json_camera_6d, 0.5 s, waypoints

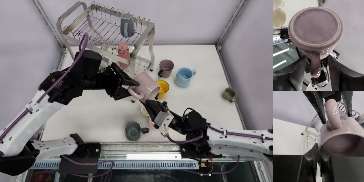R 23 39 612, -87 -49 -2, 49 -85 -21, 4. L -14 -12 574, 76 -3 64, 43 -72 -54, 44. Camera 848, -2 -50 -87
{"right": {"position": [0.023, 0.039, 0.612], "rotation": [-0.083, 0.191, -0.978, 0.486, -0.849, -0.207], "gripper": 0.004}, "left": {"position": [-0.014, -0.012, 0.574], "rotation": [-0.483, -0.690, 0.538, 0.426, -0.723, -0.544], "gripper": 0.044}}

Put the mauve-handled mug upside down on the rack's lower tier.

{"right": {"position": [0.024, 0.038, 0.612], "rotation": [-0.082, 0.189, -0.979, 0.489, -0.848, -0.205], "gripper": 0.000}, "left": {"position": [-0.014, -0.012, 0.576], "rotation": [-0.483, -0.691, 0.538, 0.433, -0.722, -0.539], "gripper": 0.000}}
